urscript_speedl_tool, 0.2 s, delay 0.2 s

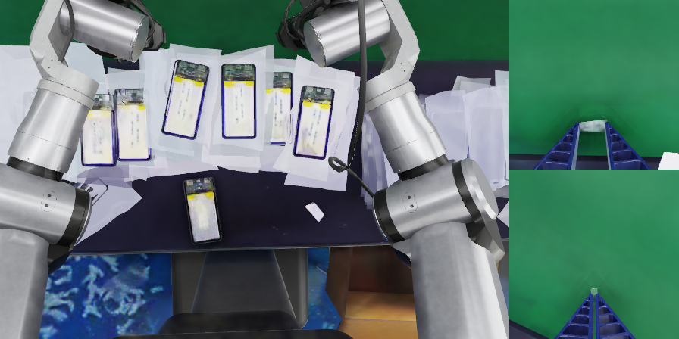R 126 818 227, -17 93 32, 88 0 47, 5. L -189 833 195, -1 98 19, 100 0 6, 28. Camera 839, 5 100 -8, 100 -5 0

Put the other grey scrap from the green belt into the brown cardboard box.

speedl(in_tool([0.000, 0.000, 0.000, 0.00, 0.00, 0.00]), a=5) # right
rq_move(255) # right
speedl(in_tool([0.012, -0.002, -0.029, 0.00, 0.00, 0.00]), a=5) # left
rq_move(255) # left
